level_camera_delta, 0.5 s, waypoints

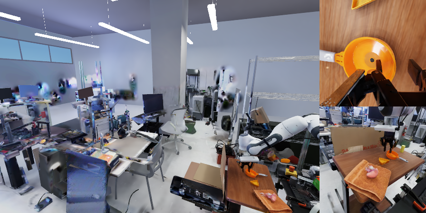R 771 851 1170, 15 99 -4, -96 16 22, 44. Camera 888, 0 22 98, 100 0 0

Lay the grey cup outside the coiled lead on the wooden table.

R651457483438465511522
